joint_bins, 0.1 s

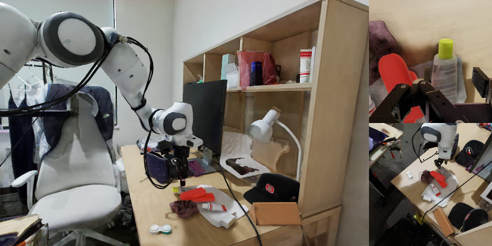R joints 6 37 6 -99 -5 136 36, 656 128 58, -1 -1 -100, 36 93 -1, 58. Camera 240 -503 426, 55 82 -14, 83 -56 2

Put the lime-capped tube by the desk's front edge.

128 130 128 127 128 131 128 170
